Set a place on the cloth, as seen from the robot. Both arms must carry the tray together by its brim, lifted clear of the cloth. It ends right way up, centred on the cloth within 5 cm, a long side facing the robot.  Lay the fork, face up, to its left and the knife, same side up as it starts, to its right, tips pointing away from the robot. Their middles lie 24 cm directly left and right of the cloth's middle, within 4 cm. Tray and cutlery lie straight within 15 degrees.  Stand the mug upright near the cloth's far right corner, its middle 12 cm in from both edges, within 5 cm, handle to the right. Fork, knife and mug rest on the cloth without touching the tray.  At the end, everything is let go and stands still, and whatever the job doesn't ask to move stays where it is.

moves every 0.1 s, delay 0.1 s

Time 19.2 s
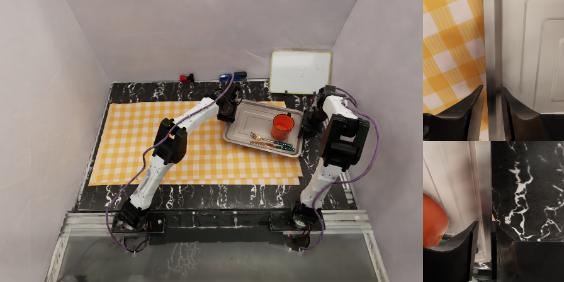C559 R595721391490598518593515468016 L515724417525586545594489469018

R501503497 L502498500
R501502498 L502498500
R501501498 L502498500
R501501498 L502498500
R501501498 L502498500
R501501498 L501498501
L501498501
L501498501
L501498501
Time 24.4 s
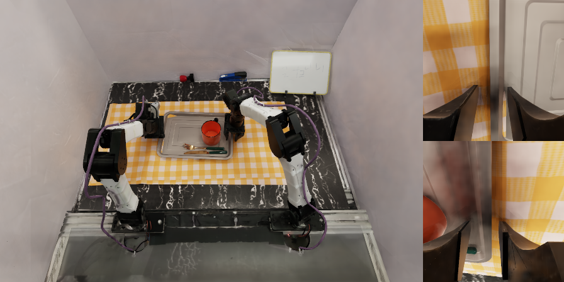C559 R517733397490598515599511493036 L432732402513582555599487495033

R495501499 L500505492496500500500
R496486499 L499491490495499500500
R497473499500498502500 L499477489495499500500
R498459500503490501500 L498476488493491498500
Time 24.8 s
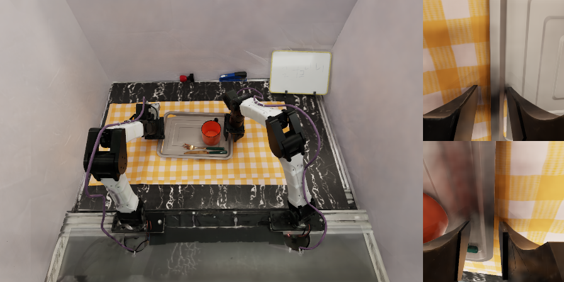C559 R516733396489598513599512493036 L432733402513583554599488495033

R499447503506483500500 L498474490492484496500
R499438505509476501500 L498472497493477495500
R499433503510471501500 L499471502494473494500
R496433500511469501500 L500472502495471494500
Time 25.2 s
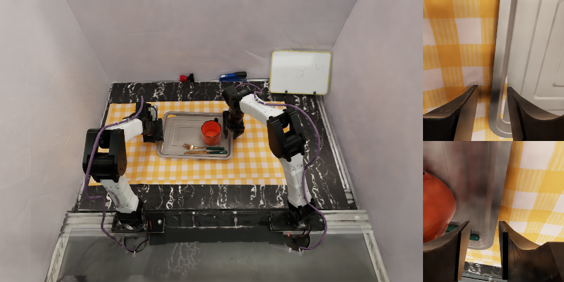C559 R515728396487598512599513502036 L432732396510589545599487504033

R494435498511468501500 L499474500494470493500
R489444495511468501500 L499477498493469493500
R486453492511468501500 L499477498493469493500
R482461490511468501500 L499478498493469494500
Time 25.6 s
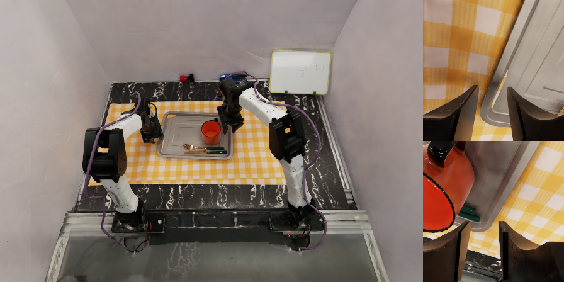C559 R512715396481597513594514531036 L431728395503592538593484533033

R478465490512468501500 L499481497492469494500
R473467492513468503500 L499483496491469494500
R471468494513468503500 L499485495491468494500
R469470495513469504500 L498486494490468494500
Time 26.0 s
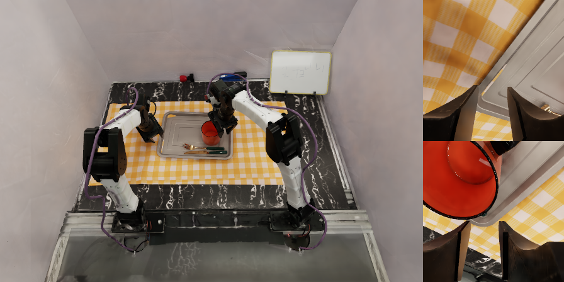C559 R505714391478597511581512557036 L431724393499595531581483556033

R468471497514469505500 L497486493490468495500
R478475500511477504500 L497487496493475496500
R479479500510478504500 L497488497493477497500
R478479503510480504500 L497488496493479497500
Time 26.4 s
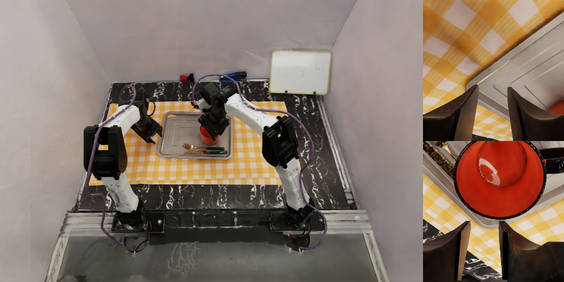C559 R497712387474596511564509576036 L431723391497598521564485576033

R476480503510480504500 L497488498494479497500
R479483503509484504500 L497488499496484498500
R483488502507486503500 L498489499496485498500
R488490503506488502500 L498489500497487498500
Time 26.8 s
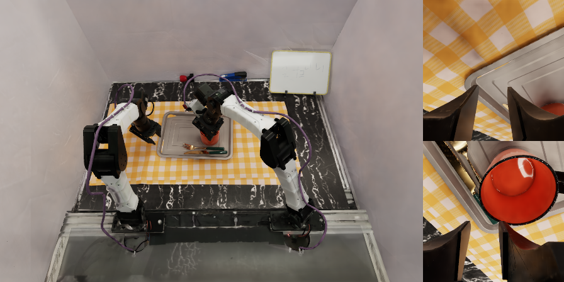C559 R492709386470595511552506585036 L430722390497599515552489585033

R487490504506488502500 L498489501497487498500
R487489505507489502500 L498489501497488498500
R485488504507489503500 L499489500497488498500
R485487503507489503500 L500489501497489498500
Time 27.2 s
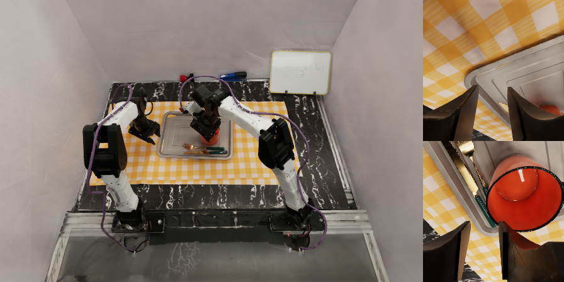C559 R490710385470595510545505589036 L430721390496599512544491589033

R486487504506490503500 L500490500498490498500
R489487507506492503500 L501490501499492499500
R492487507505494503500 L501491502499494499500
R495488507505496503500 L501491502500495499500
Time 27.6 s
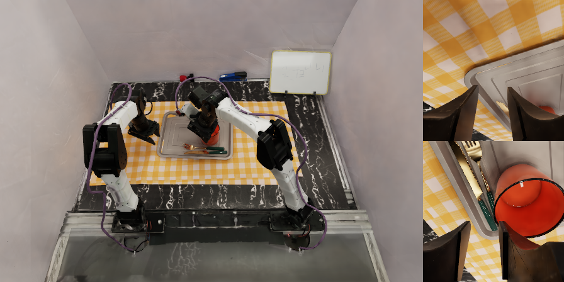C559 R487710384469594510539504592036 L430721389496599510538493592033

R495488506505496503500 L501491503500496499500
R495487506505497503500 L501492503500497499500
R495488506504497503500 L500494501
R496488505503498502500 L500497500
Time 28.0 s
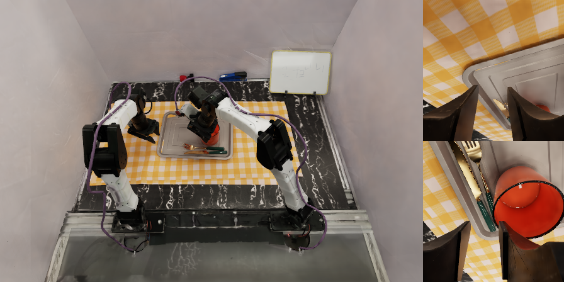C559 R487709385468594510537503593036 L430719390496599510535492593033

R497491504503499502500
R500496501
R502501498
R502502498
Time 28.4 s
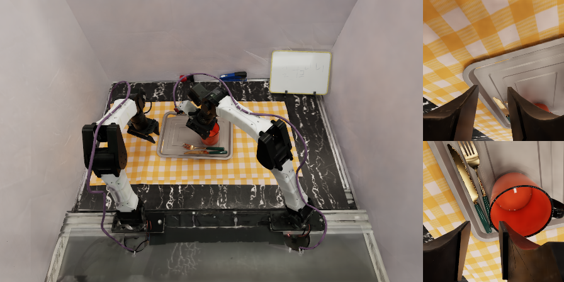C559 R485706387465593513535500594036 L430718390497600509535493594033

R502502498
R502502498
R502502498
R502501498
hold
R500497500
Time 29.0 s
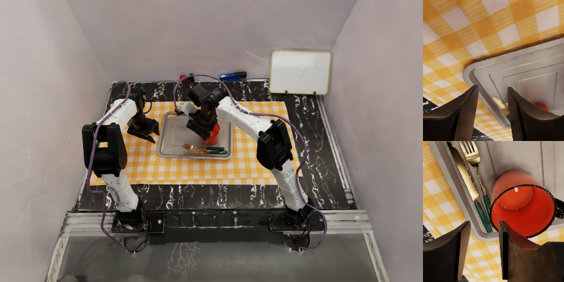C559 R486708386466593512535501594036 L430718390497600508534493594033

R500496500
R500496500
R500496501
R500496501
R500496500
R500497500
R500497500
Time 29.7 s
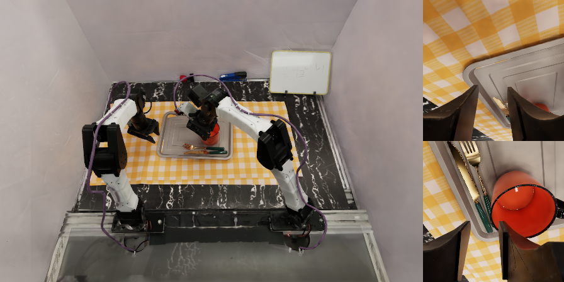C559 R486708386466593512535501594036 L430718390497600508534493594033

R501499500
R501500500
hold
hold
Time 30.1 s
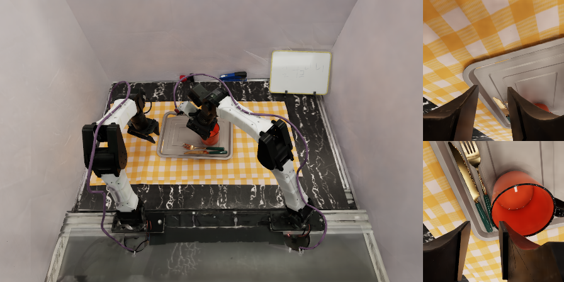C559 R486707386466593512535500594036 L430718390497600508534493594033

hold
R499511505
R498521509
R498529508
R498537507
R499536504
R498530505
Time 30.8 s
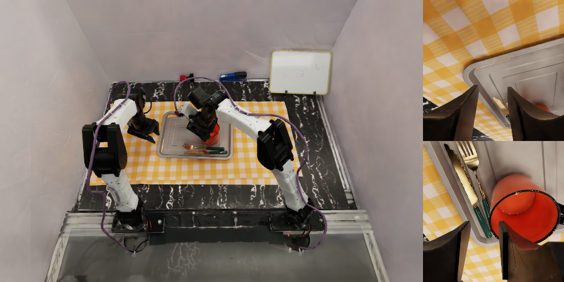C559 R485712386465593512535500594036 L430718390497600508534493594033

R497521506
R497516505
R499514504
R500514503
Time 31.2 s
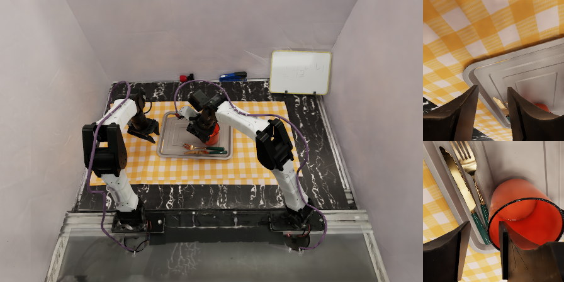C559 R485715387464592514535500594036 L430718390497600508534493594033

R502514502498500498464
R502514501498500498464
R501513501498500498476
R501513500497499498500
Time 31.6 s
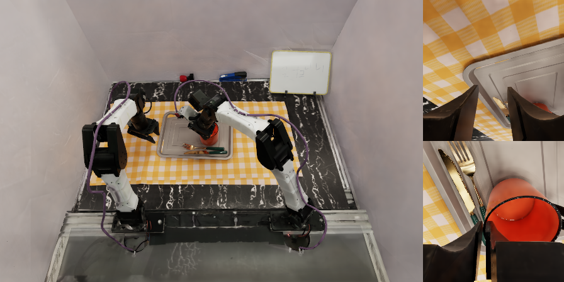C559 R484715387464592514536499593005 L430718390497600508534493594033

R502513500497499498500
R501513500498499498500
R502501500498499498496
R501490500498499498496
R502479500498499498496
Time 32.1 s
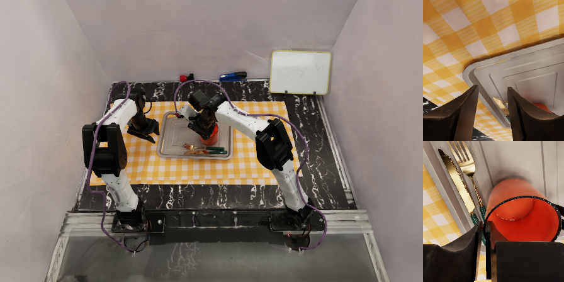C559 R484715388465592514536500593005 L430718390497600508535493594033

R502468499
R503469498
R504470498
R503472499
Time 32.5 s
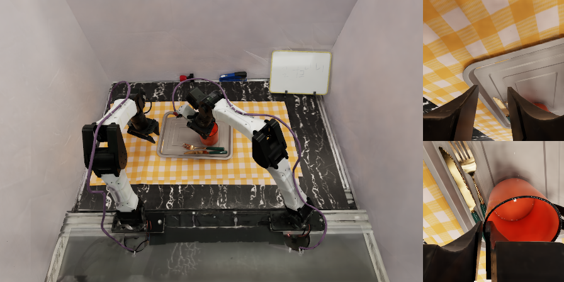C559 R484714388468594510535502594005 L430718390497600508535493594033

R500472501503500504496
R499472502504500504496
R499472503504500504496
R498473503504500504496
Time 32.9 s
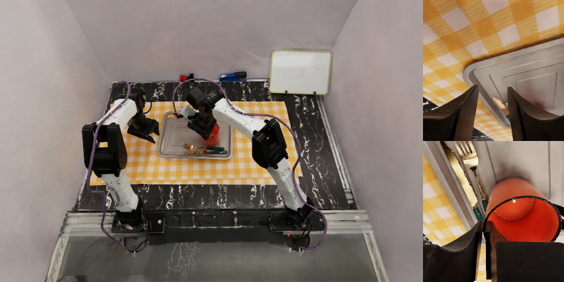C559 R485714387470595509535503594005 L430718390497600508535493594033

R497475504504500505496
R498480503504500504496
R500484502503500503496
R500486502503500502496
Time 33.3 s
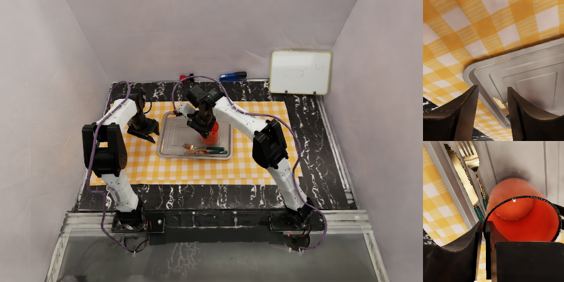C559 R485710387468594510535502594005 L430718390497600508535493594033

R500491502
R500496502
hold
R500502501
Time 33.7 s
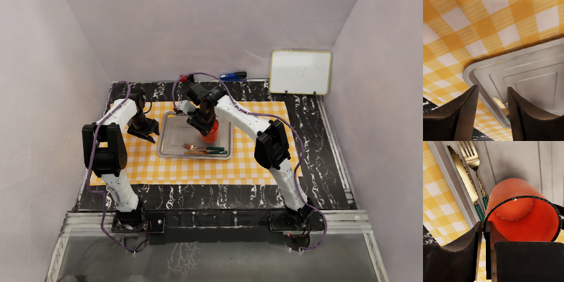C559 R485707387466593512535501594005 L430718390497600508535493594033

R500502501
R500502501
R500502501
R500502501
R500502501
R499502501
R499502501
R499502501
R510500507500506500496 L511501499500498500500
R521499513500513500496 L522503497500497499500
R531497518499519500496 L532504496500496499500
R537496521500523500496 L539505495499495498500
R539494520500525500496 L540507494499494498500
